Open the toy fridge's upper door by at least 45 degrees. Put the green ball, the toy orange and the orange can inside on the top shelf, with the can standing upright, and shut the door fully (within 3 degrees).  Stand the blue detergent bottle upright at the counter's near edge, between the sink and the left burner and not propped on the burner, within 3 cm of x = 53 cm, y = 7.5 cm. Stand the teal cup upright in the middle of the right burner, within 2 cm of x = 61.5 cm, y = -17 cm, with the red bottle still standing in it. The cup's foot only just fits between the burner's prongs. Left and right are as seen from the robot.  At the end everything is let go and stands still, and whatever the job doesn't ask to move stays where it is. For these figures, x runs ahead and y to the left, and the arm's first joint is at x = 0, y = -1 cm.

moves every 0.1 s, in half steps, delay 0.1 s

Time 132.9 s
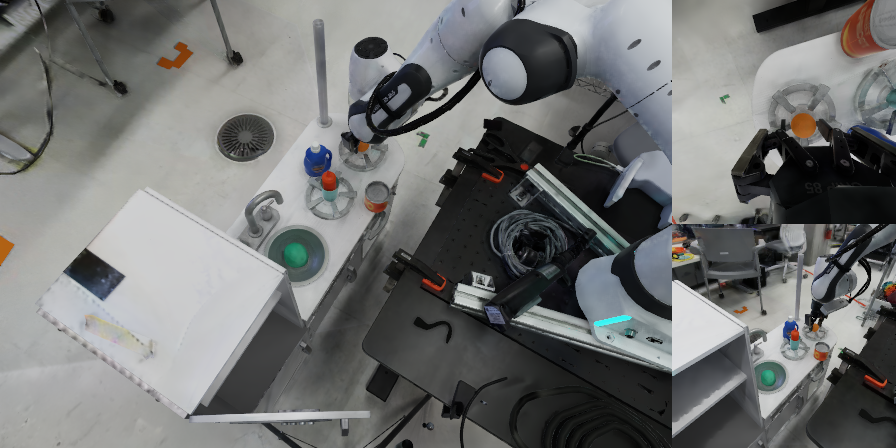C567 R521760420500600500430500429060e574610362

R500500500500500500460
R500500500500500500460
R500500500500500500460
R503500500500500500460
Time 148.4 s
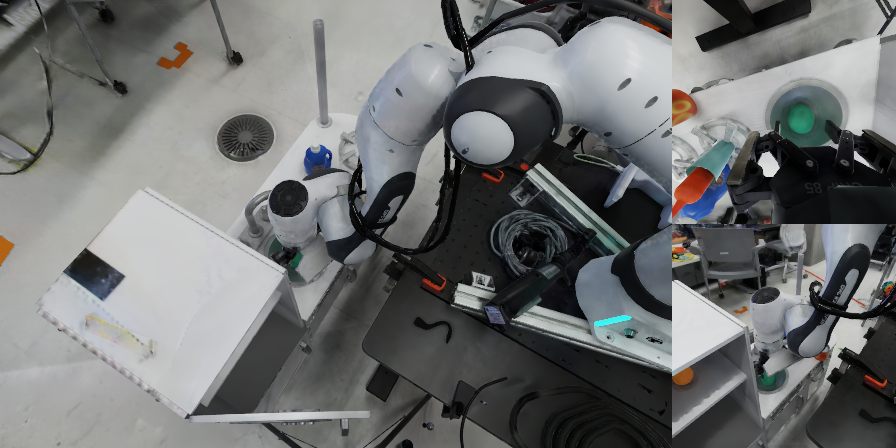C567 R481762343499600508428505430079e554608338

R471590516503496506500
R472576515504496504500
R473556510504496504500
R476538507504496504500
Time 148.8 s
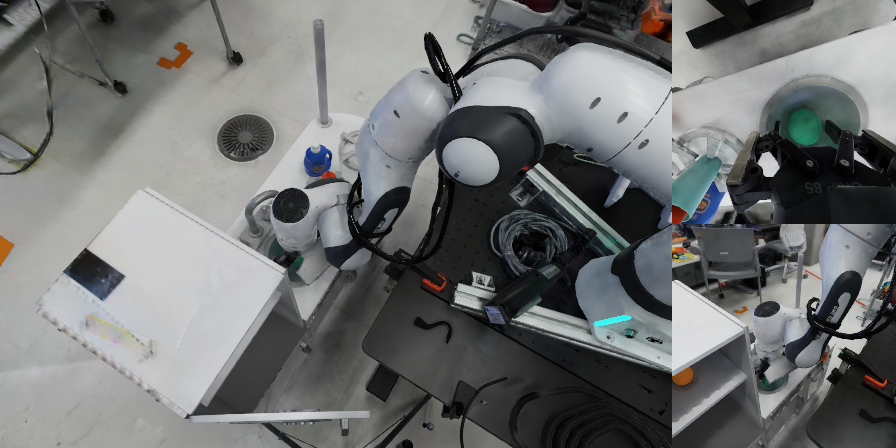C567 R480772344498600507428504430079e554619337

R480526506
R483520506
R485518505
R487520504
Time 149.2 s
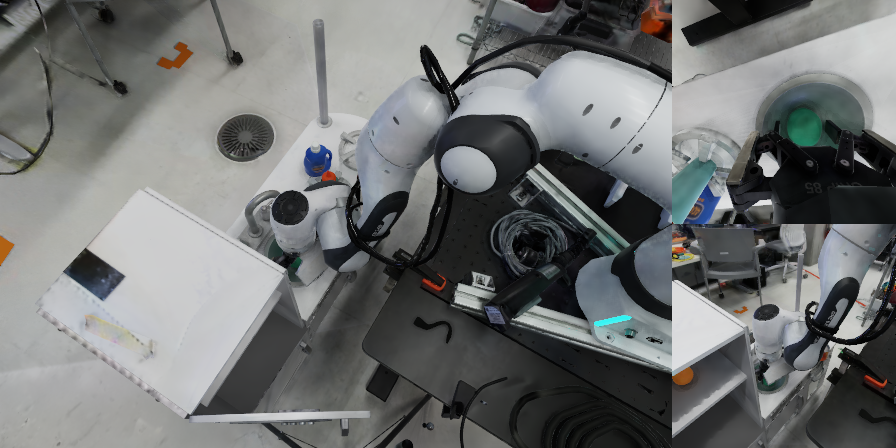C567 R479774344497600508428504430079e555622336

R487518504
R490514507
R493506507
R494500506
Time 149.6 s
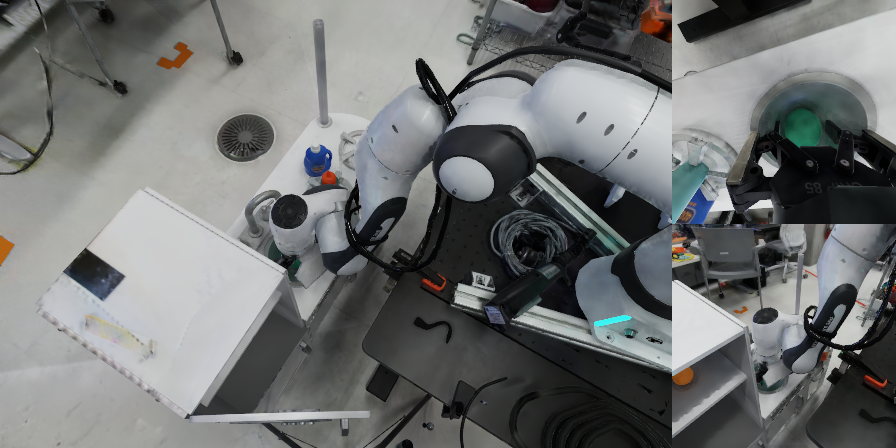C567 R478776344497600509429504429079e555625335

R497496506
R500496503
hold
R504498499
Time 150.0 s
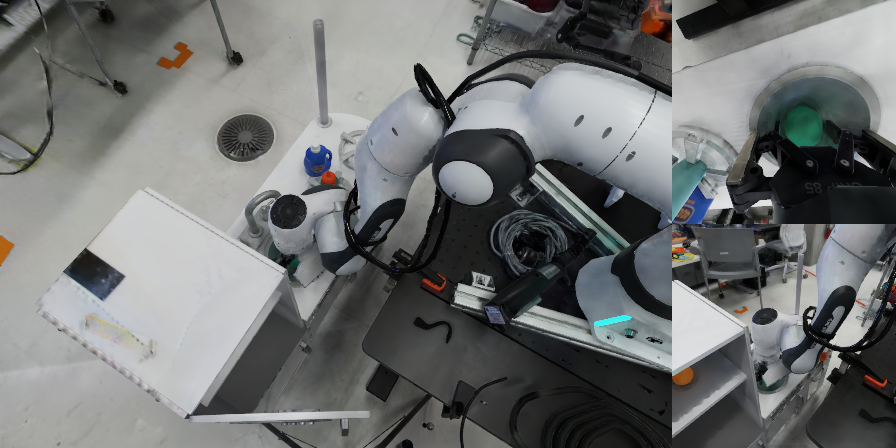C567 R477776345496599510430504429079e554625334

R503498497
R503498497
R503498497
R503498497
R503498497
R503498497
R503498497
R503498497
R503498497
R501496499
hold
R500496500
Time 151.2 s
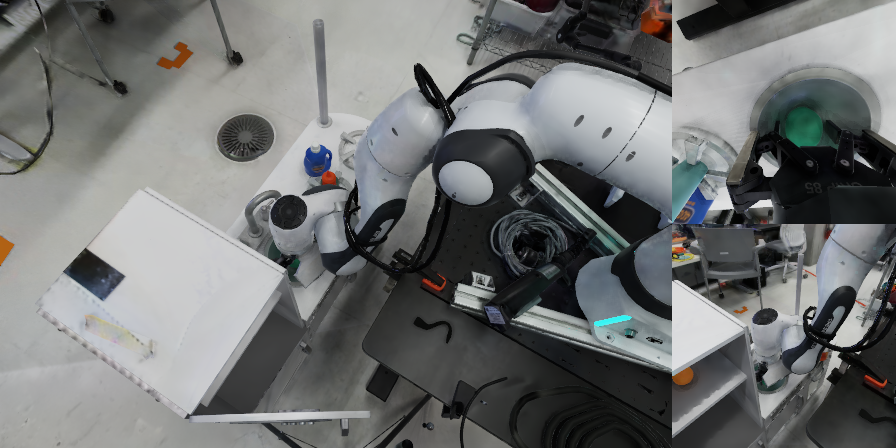C567 R477777345496599509430504429079e554625335

hold
R500496500500500500460
R500496500500500500460
R501498501500502500460
R501498501500502500460
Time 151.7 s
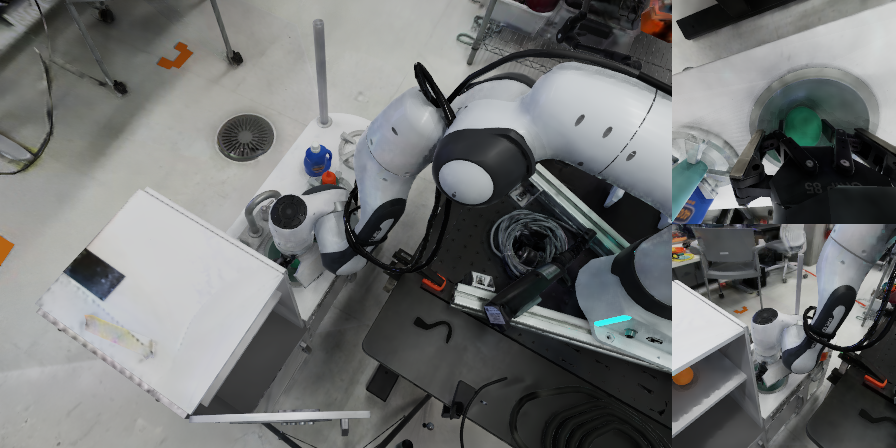C567 R477776345496599509430504429062e554625335

R501500501500502500460
R501502501500502500460
R501502501500500500460
R501502501500500500460
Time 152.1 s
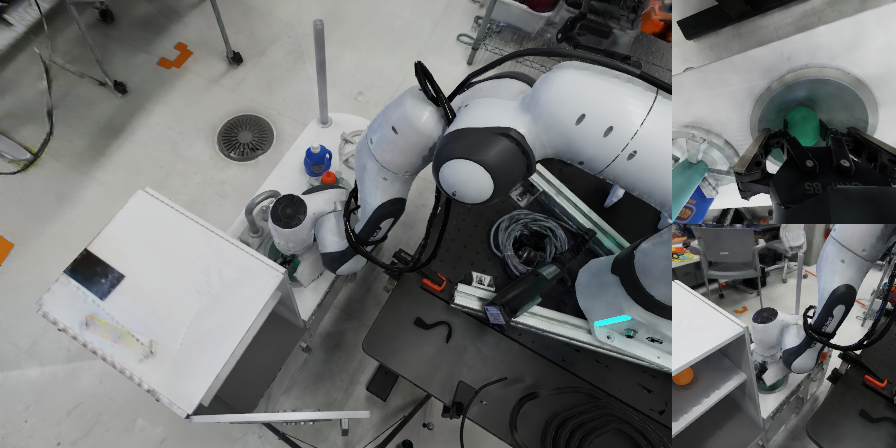C567 R477776345496600509430504429052e554624335

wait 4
R500476497
R500450494
R506404491
R510362490501498499490
R531330491506484494490
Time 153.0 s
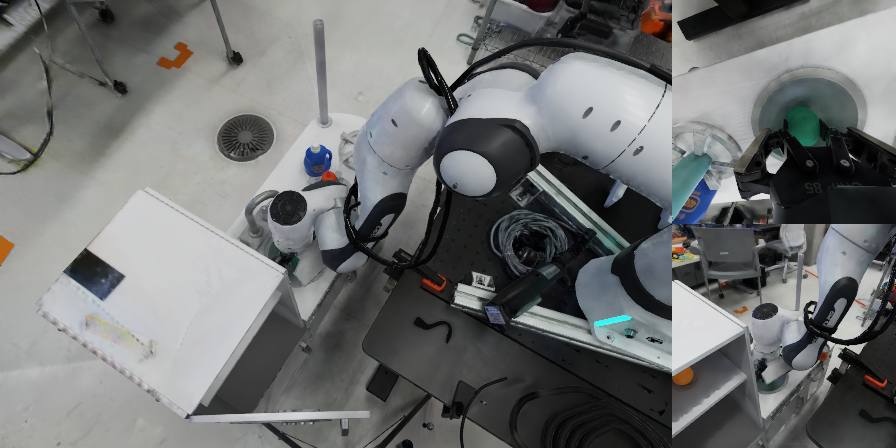C567 R476770344495600508430503429052e554618336

R554312493508472491490
R576304493511458488490
R595304494513450487490e544280492
R602304487515444487490e558284478
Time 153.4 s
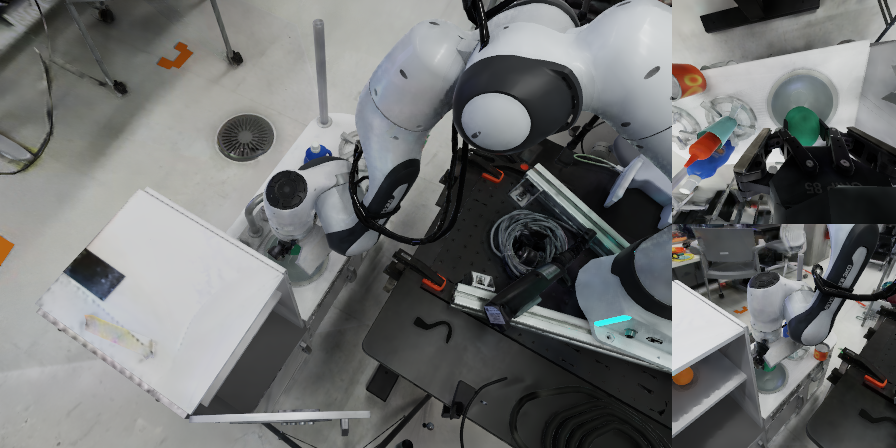C567 R479747344495599512439506421052e555595337

R604306478515440487490
R598314453518444493490
R595322430518450498490
R584342395516460507490
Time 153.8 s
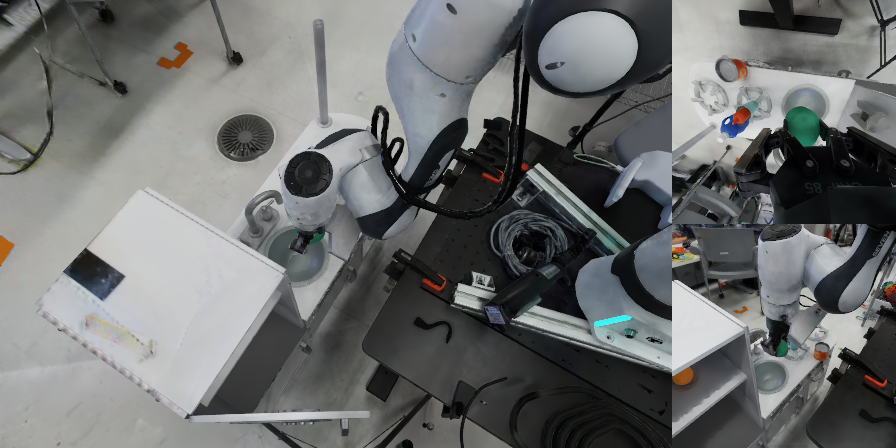C567 R490722341495598517462514409052e562568333

R573360370516468512490
R561378350514478520490
R552392342515486522490
R540402341515490528490
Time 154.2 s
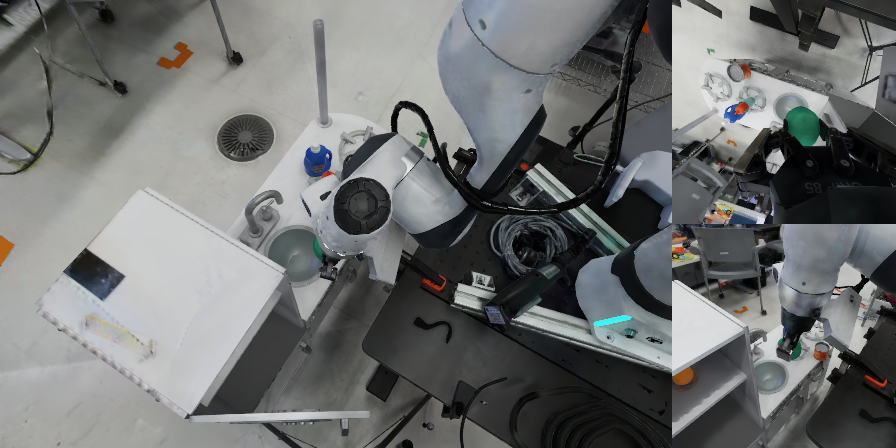C567 R501704321487597521477517404052e572549321

R530406342512490531490
R494424347511488538490
R462440355509484545490
R415472384508480552490
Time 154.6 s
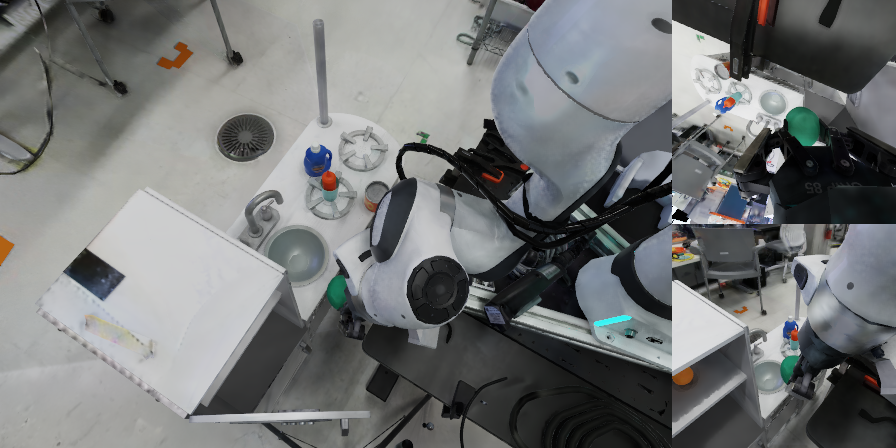C567 R506694296472593523481518404052e578540307

R378502407505478555490
R347528431501478554490
R328550442495478551490
R322562445494478547490
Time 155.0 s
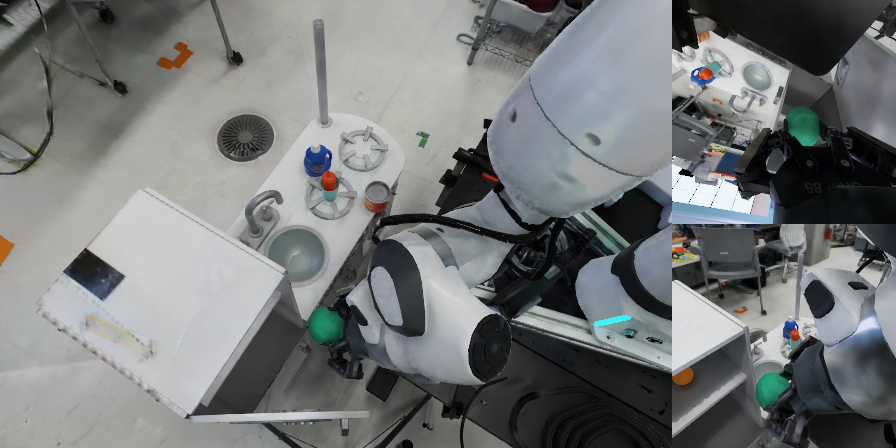C567 R495692284448583521488517402052e575542302

R321566444494476544490
R325550442499474541490
R332530444508472538490
R342506448515472534490
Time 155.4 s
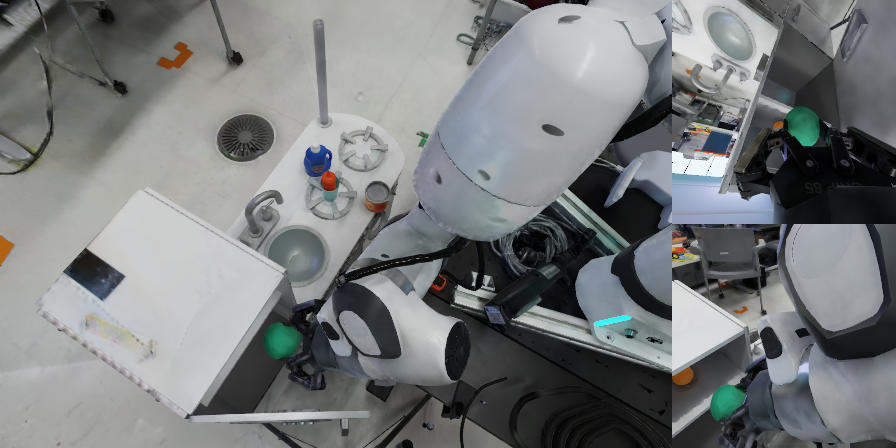C567 R476699278430571513498517401052e563553303

R352488449522472532490
R361490454522474526490
R369498463520476522490
R382518475516484515490
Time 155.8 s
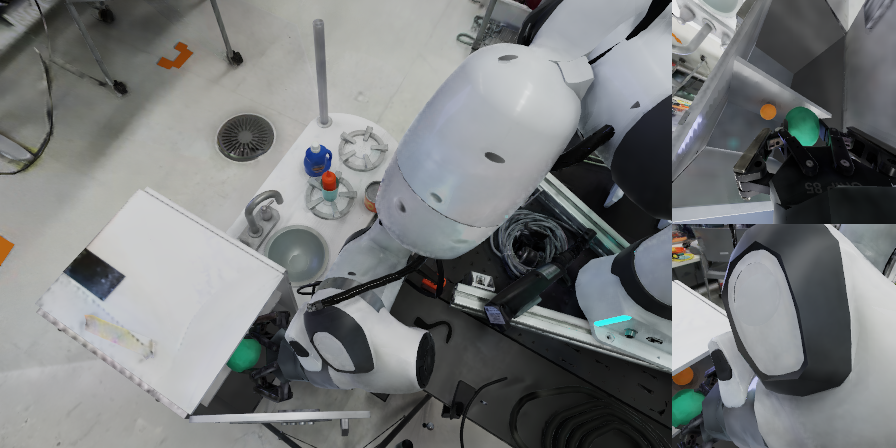C567 R459699273421560510507524403052e556561303

R391536486512490511490
R406540490509492508490
R419540489504494507490
R438528487503494506490
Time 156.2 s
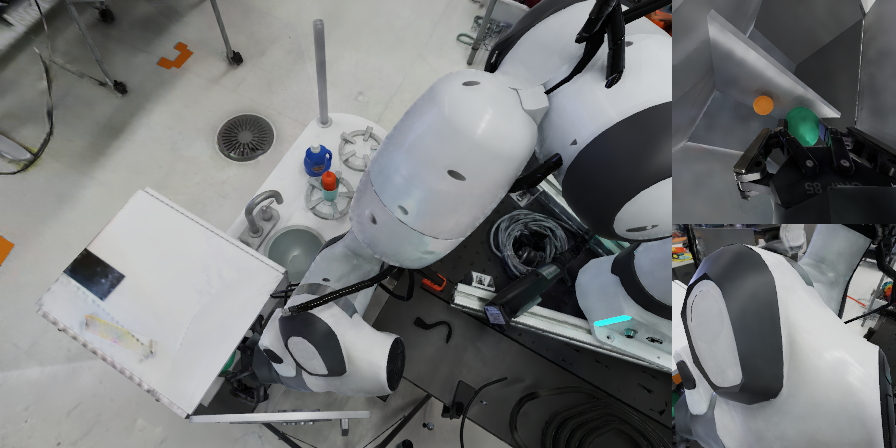C567 R449702273418557510509529405052e552568302

R450516485503494506490
R460506484503494506490
R464500485504494504490
R467498485504494504490
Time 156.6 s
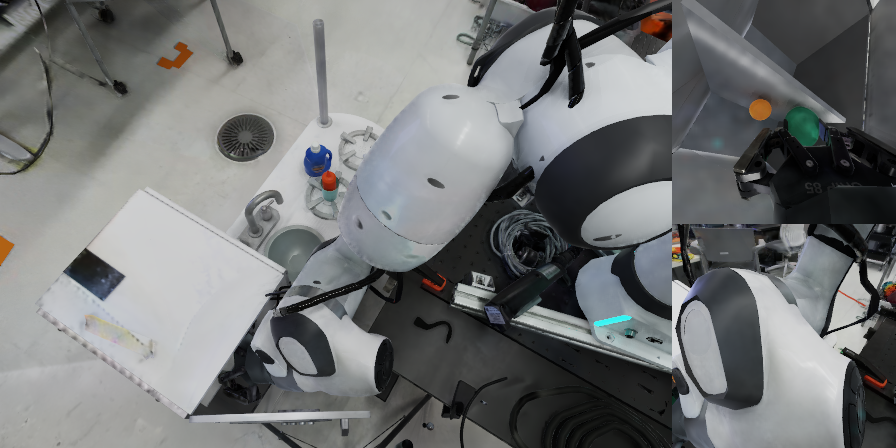C567 R446705273418556510509529405052e550573302

R467498485503494503490
R471500486501494504490
R480502492
R490504496
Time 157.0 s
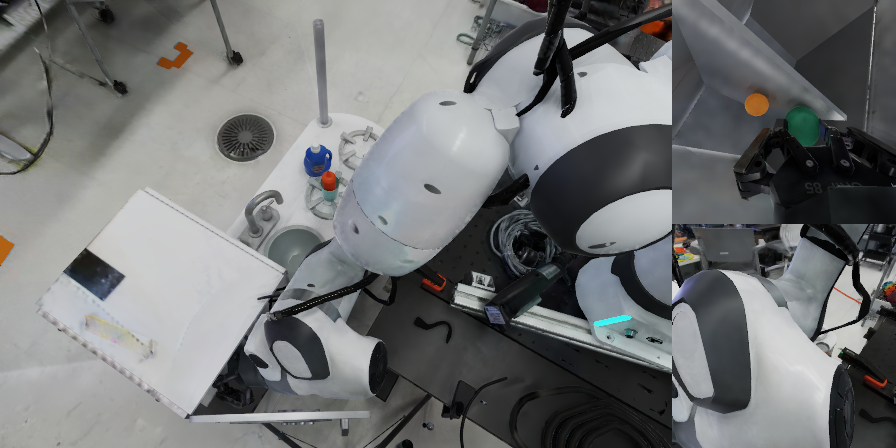C567 R442704272417555509510531405052e549574302

R497504500
hold
hold
R503496500
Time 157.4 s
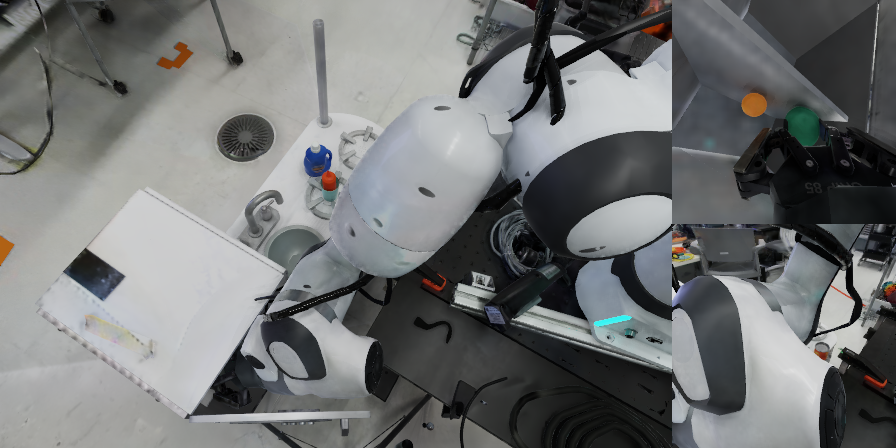C567 R441705271417555508511531406052e549575302

R503496500
R503496500
R503496500
R503496500
R503496500
R503496500
R503496500
R503496500
R503496500
R503496500
R503496500
R503498500
R504498501
R504498501
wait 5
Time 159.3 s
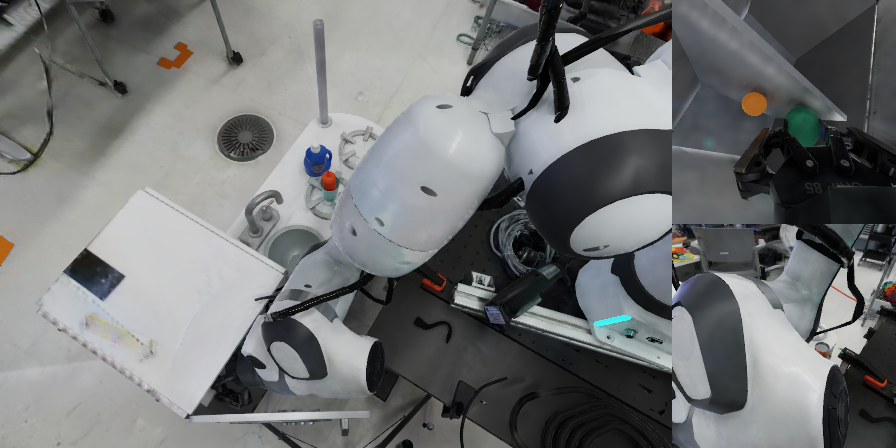C567 R442705271417555508512531406052e549575302

hold
R499500501500502500520
R499500501500502500520
R499500501500502500520
R499500501500502500513
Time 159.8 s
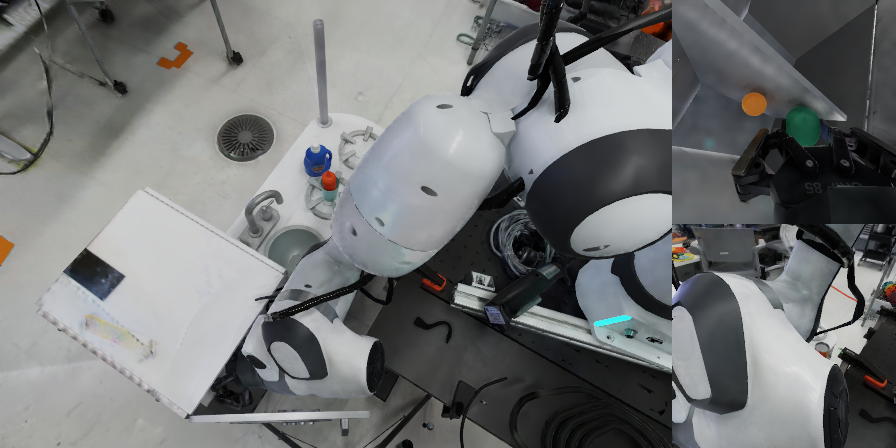C567 R442705271417555508511531406063e549575302

R499500501500502500505
hold
hold
hold
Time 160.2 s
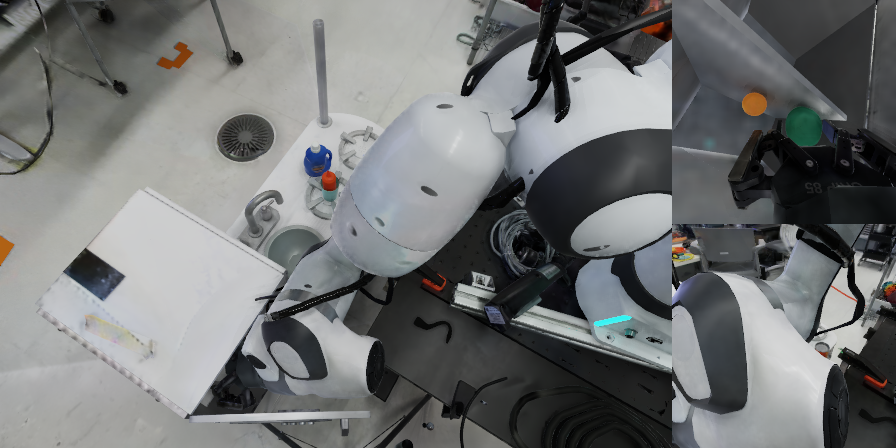C567 R442704271417555508511531405072e549575302

hold
hold
hold
hold
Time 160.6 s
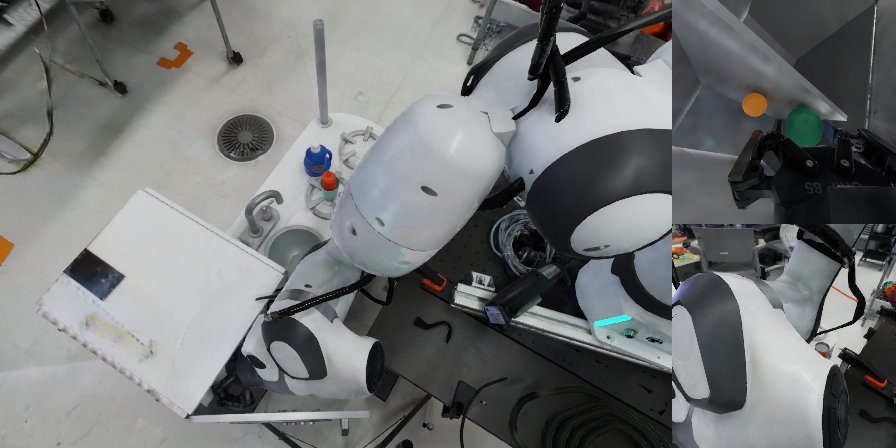C567 R442705271417555508511530405072e549574302

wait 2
R521492498
R542486496
R574486504494508492500
R599486515488518483500
R603500538478534468500
R600514555470544457500
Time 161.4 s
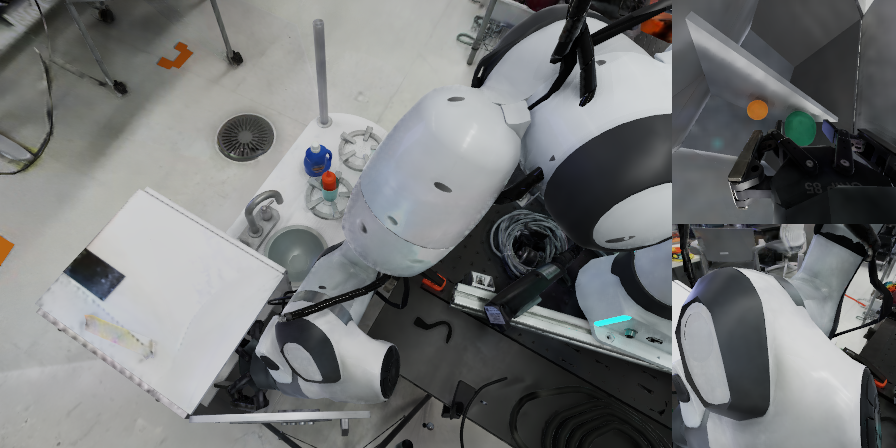C567 R450705272420559511507527404072e551570302

R621514542472538445500
R643508527476528441500
R668498507483516439500
R685486495488508441500
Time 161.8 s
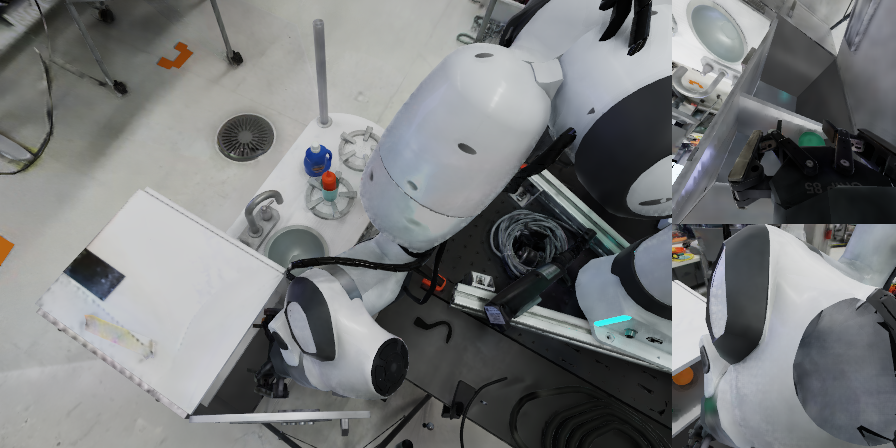C567 R467708278442580517491514401072e555563305

R684478519489506442500
R679472551491508444500
R639470604489514454500
R600470644488518463500
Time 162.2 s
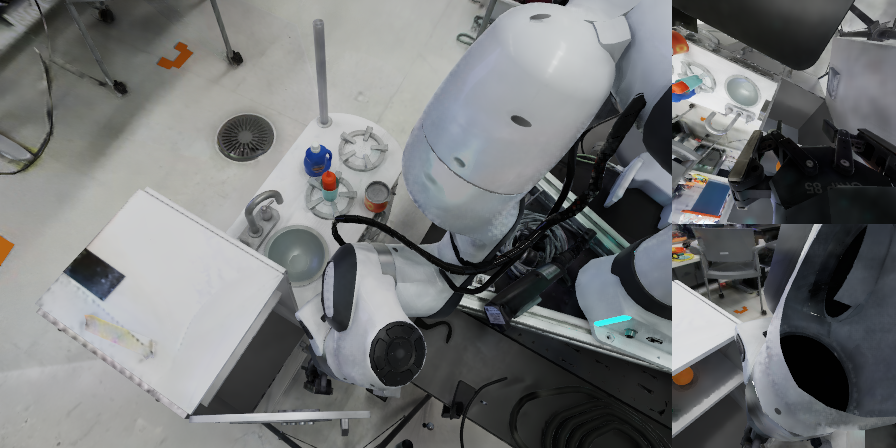C567 R492707280470594516487512402072e562554307

R561474670488520475500
R537478678487522482500
R521490674486522486500
R511500667486522489500
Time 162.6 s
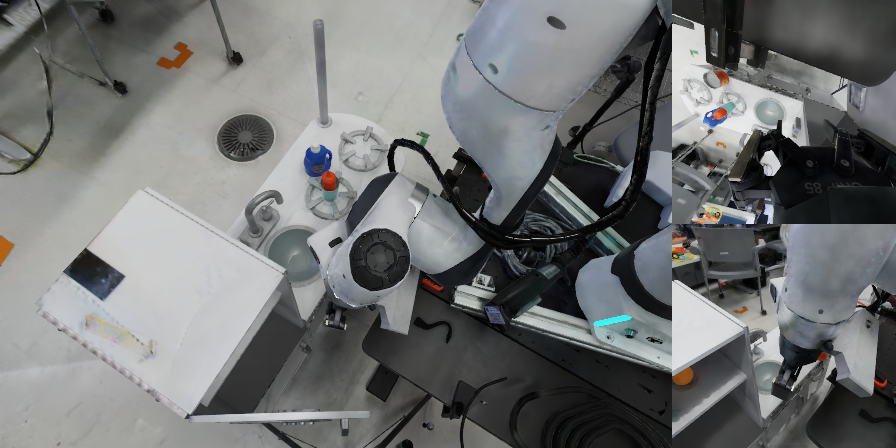C567 R502704306487598514476511404072e571548318

R503516658486522492500
R494528656487522493500
R483550653486520495500
R473568652486520495500
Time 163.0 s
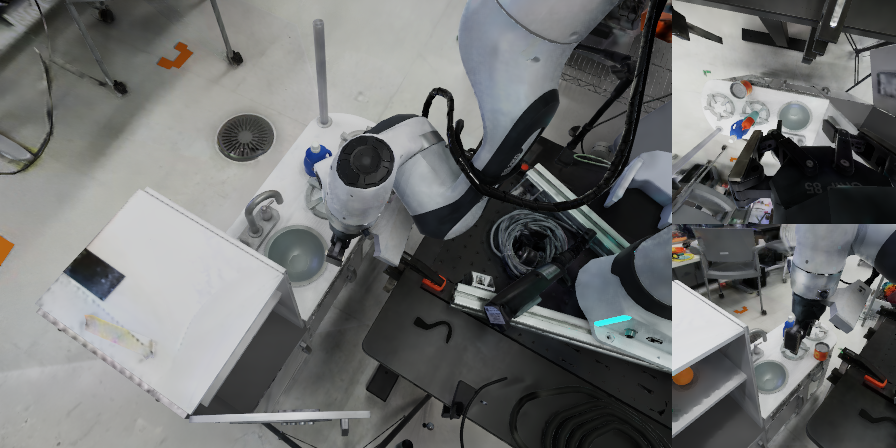C567 R506705333494599510463508407072e576550331

R467584652486520495500
R464592652487520496500
R462592646487518496500
R461590641489518497500
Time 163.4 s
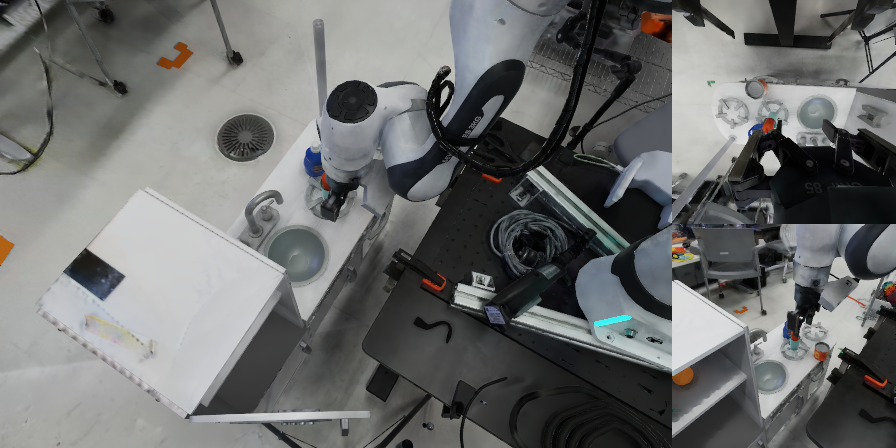C567 R506713357498600506452504412072e577559344

R463580622489514497500
R465572605490512499500
R466558578493510499500e491582541
R470546560494506500500e489568528
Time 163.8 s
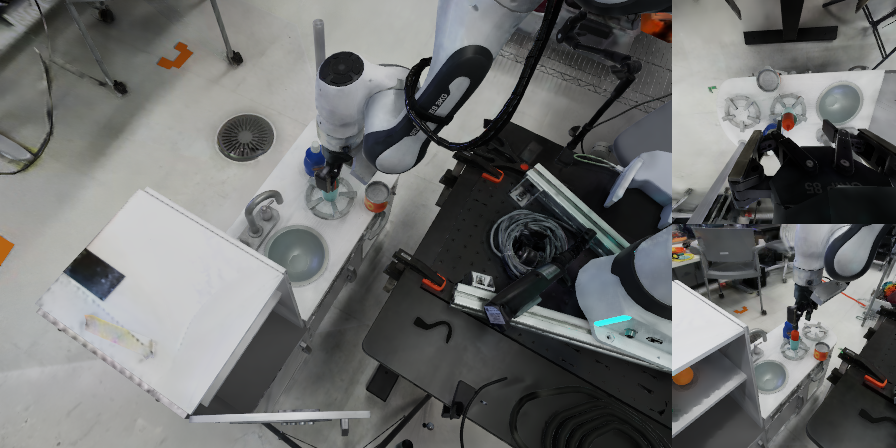C567 R504723375499600501444501417072e578571354

R474534536
R479524522
R486518514
R489514512
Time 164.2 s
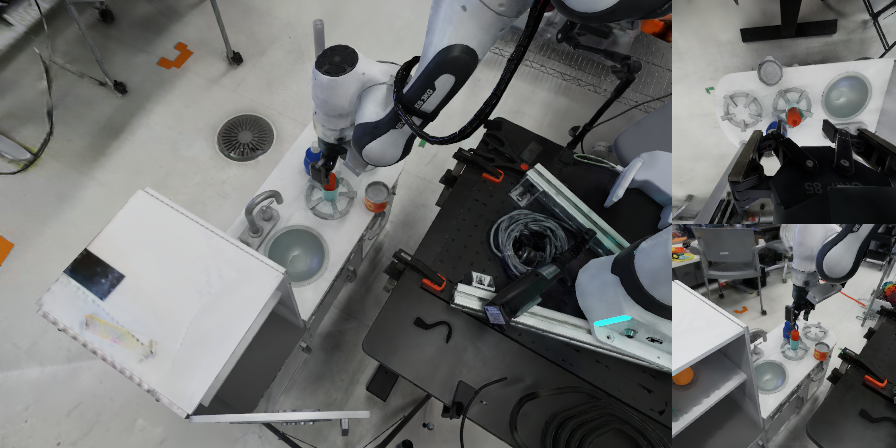C567 R502726380499600499442499419072e577576357

R490512510
R490510507
R492508503
R494506500
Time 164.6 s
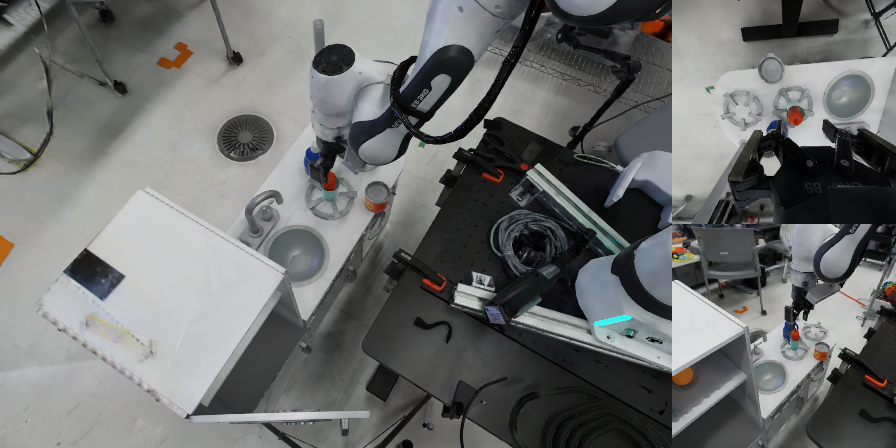C567 R501727381499600499443499418072e577578357

hold
hold
hold
R501496499
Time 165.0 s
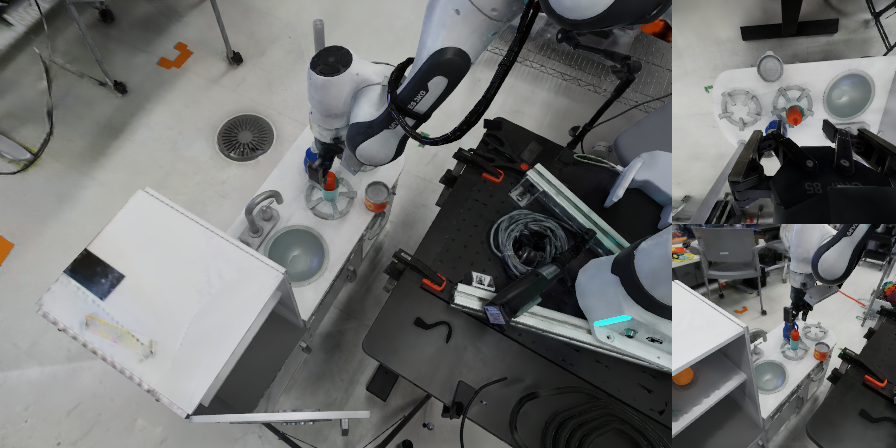C567 R500728381499600499443499418072e577579357

R503496500
R503496500
R503496500
R503496500
R503496500
R503496500
R503496500
R503496500
R503496500
R503496500
R504496499
R504498499
R503500497
R504500496
R504500496
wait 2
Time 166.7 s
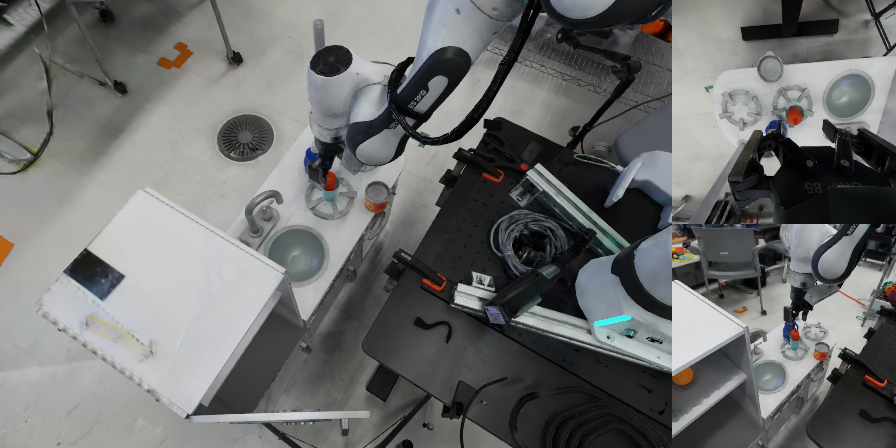C567 R500728381500600499443499418072e577579357

hold
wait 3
R496524507
R493548513
R492578514
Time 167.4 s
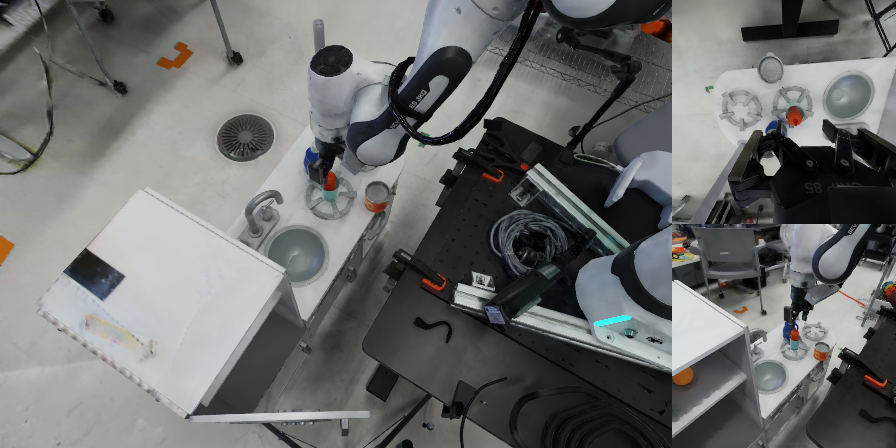C567 R501728381500600499443499418072e576579357

R486604514
R479616513
R473618513
R471604513
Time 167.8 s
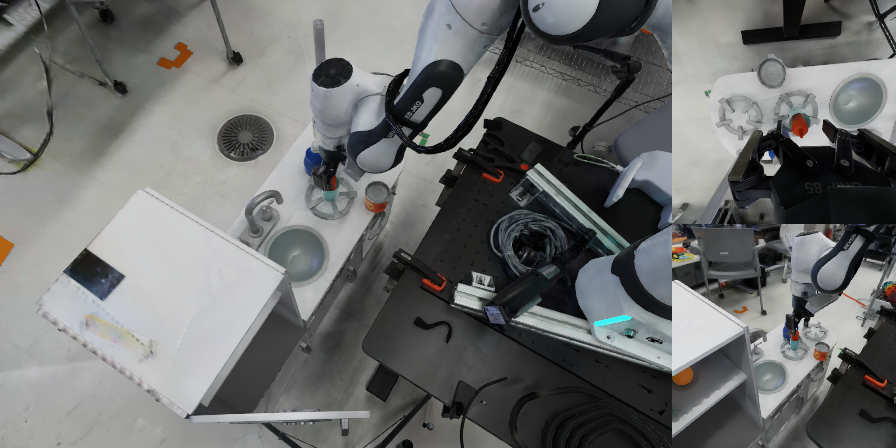C567 R503738381502600498442500418072e574586358

R472588515503498506500
R473562516503498506500
R475542517503498506500
R476528516503496506500
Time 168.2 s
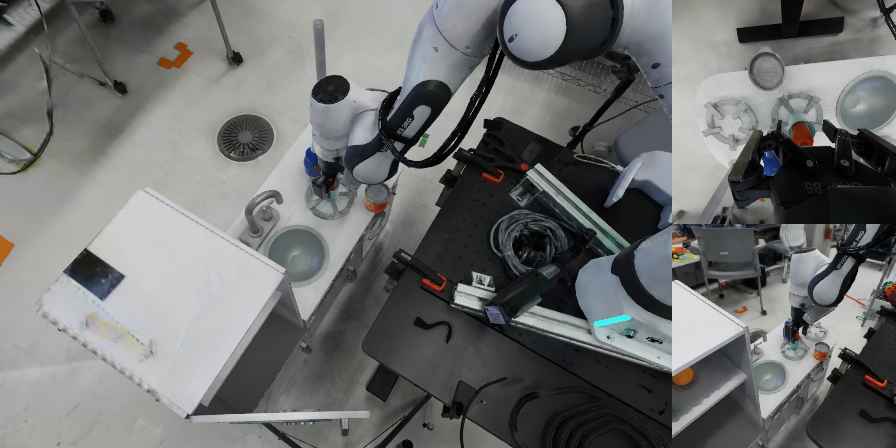C567 R502747381502600497441499419072e572594359

R479522513504496504500
R482520510504496504500
R483522509504496504500
R486522509504496504500
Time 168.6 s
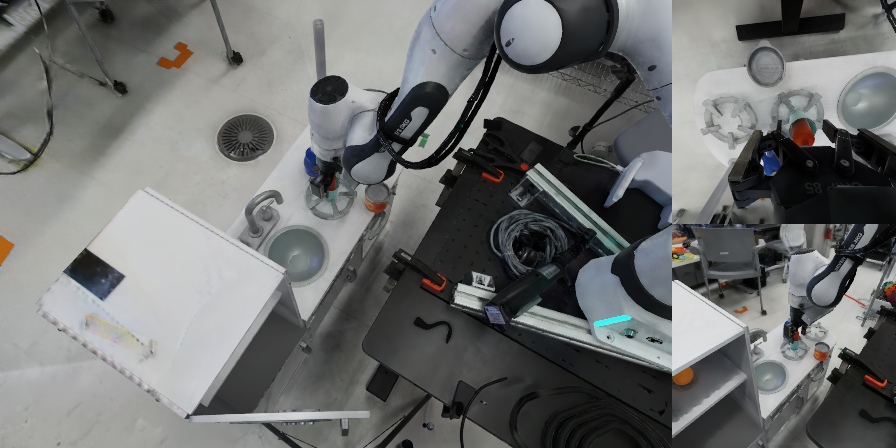C567 R501748382502600498441499419072e572596359

R490518507
R494512506
R497504503
R499496501
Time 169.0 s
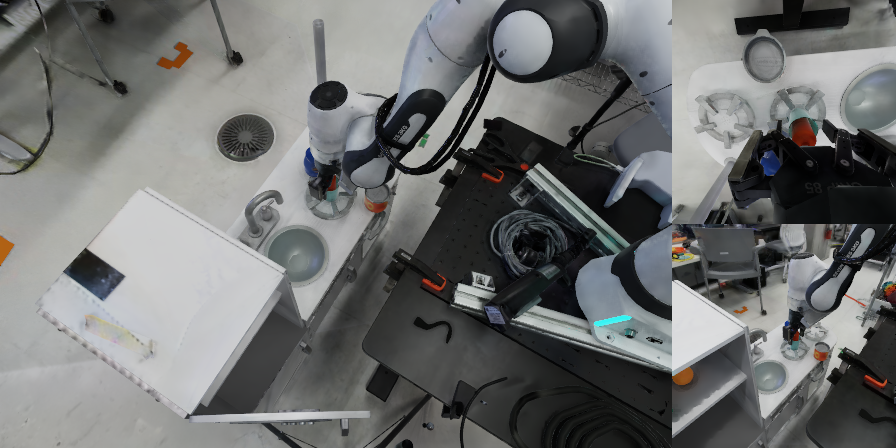C567 R499751382500600499443500418072e571599358

R500494500
R501494499
R501494499
R503494497
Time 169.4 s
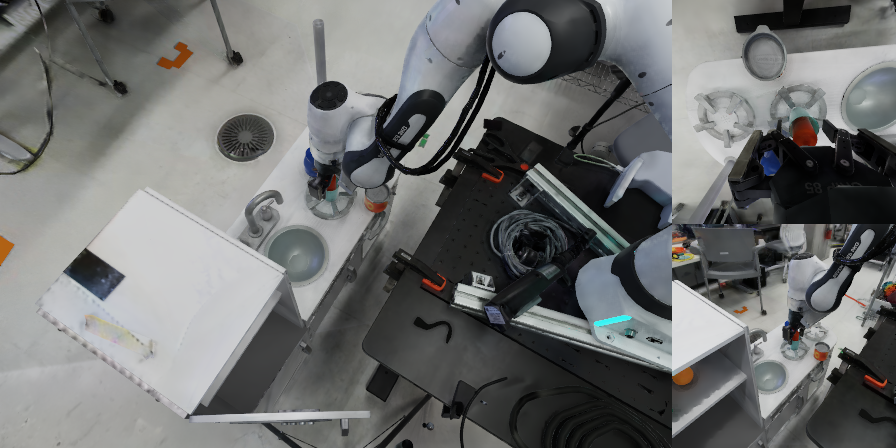C567 R499751383500600500443500418072e571599358

R503494497
R503494497
R503494497
R504494499
R504494499
R504496499
R506498497
R506498497
R506498497
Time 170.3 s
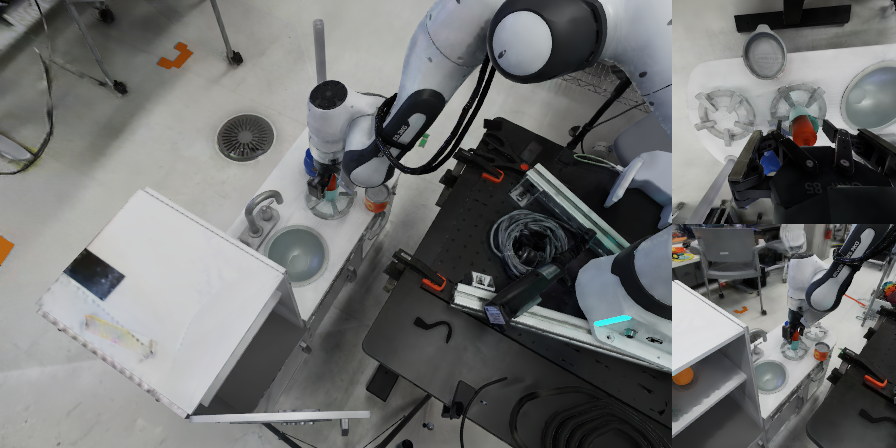C567 R499750383500600500443500418072e571599358

R504498499
hold
hold
hold
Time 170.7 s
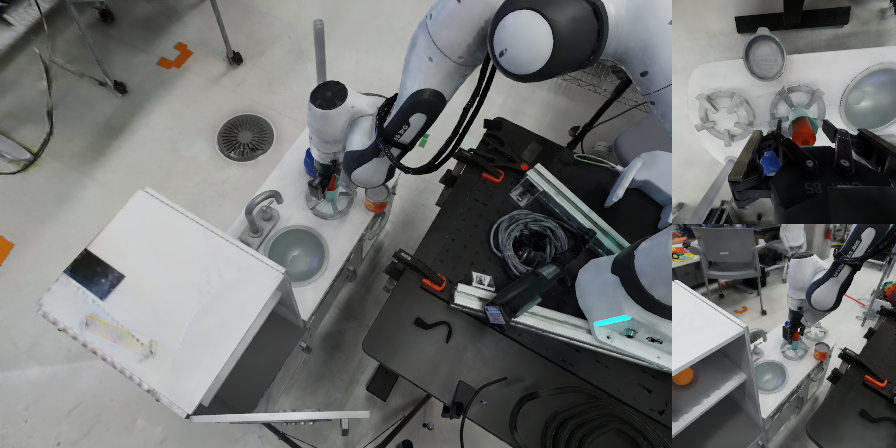C567 R499750383500600500443500418072e571598358

hold
hold
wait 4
R499502499499500499460
R499502499499500499460
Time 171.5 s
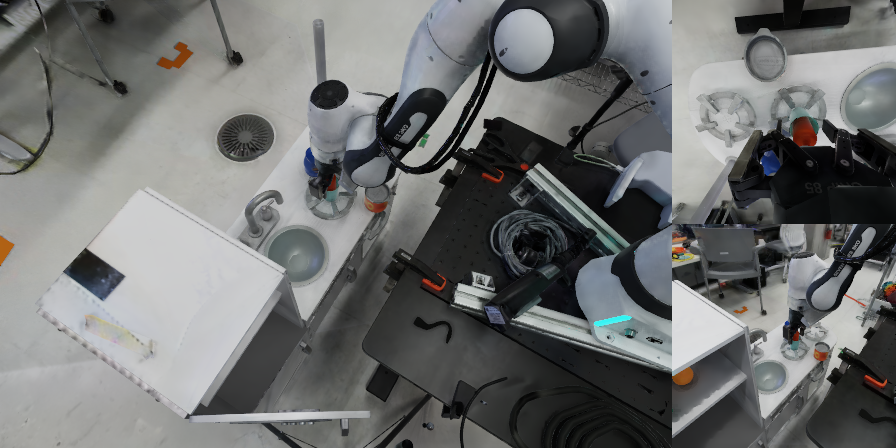C567 R499750383500600500443500418070e571598358

R499502499499500499460
R499502499499500499460
R499502499499500499460
R499502499499500499460
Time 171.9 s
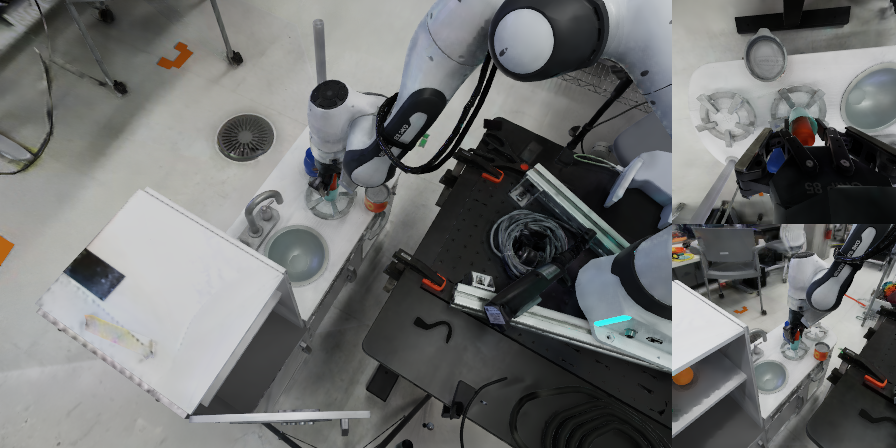C567 R499750383500600500443500418049e571598358

R499502499499500499460
R499502499499500501460
hold
hold
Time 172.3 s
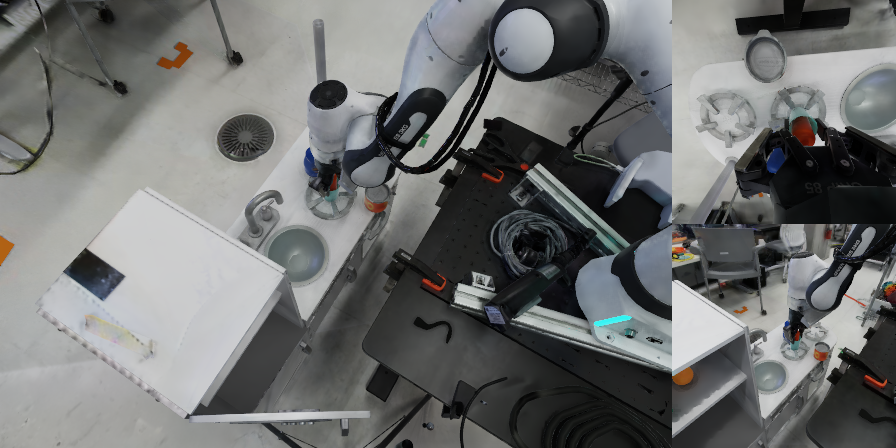C567 R500750383501600500443500418049e571598358

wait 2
R497480497
R499458499
R512434520
R529412542
R558422578
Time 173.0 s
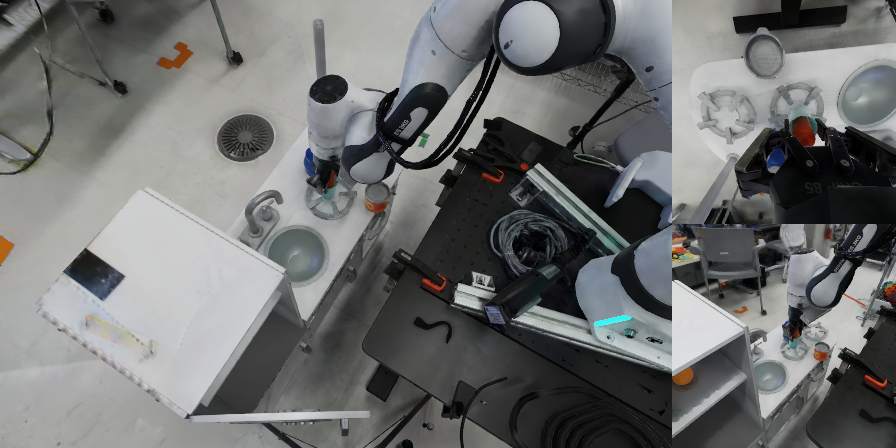C567 R498747384499600499442499419049e573596360

R580440605
R591464616
R591484616
R583496607
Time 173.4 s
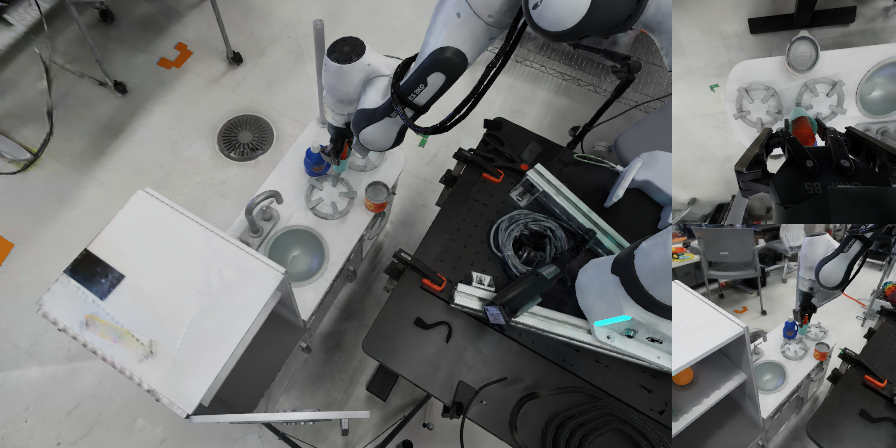C567 R508739400499600500441499419049e581591364

R568500605
R545516585
R528534566
R508546538
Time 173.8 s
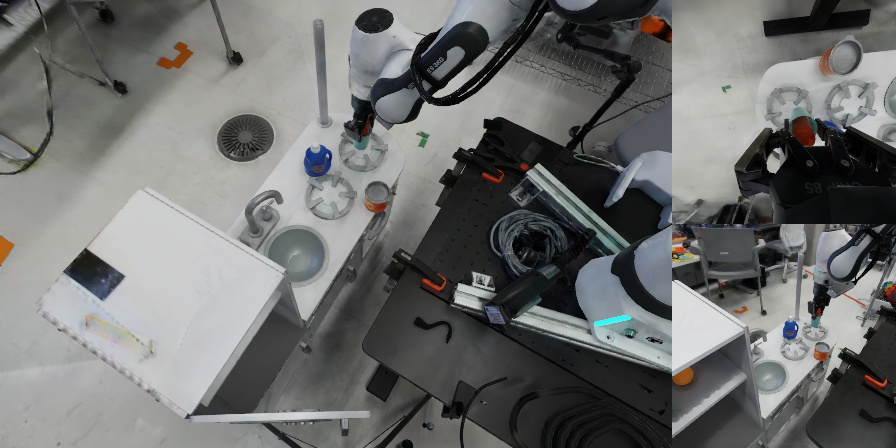C567 R521738416500600499441499419049e589592369

R495552517e483552500
R489540509e482540496
R487524510
R489512514
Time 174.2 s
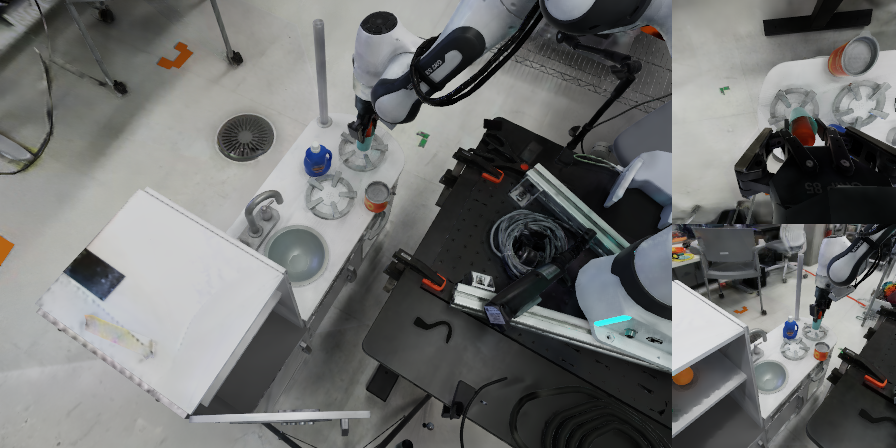C567 R522744417499600497441497419049e590597370

R492506517504496499490
R495504514504496499490
R497506514506496497490
R497506511
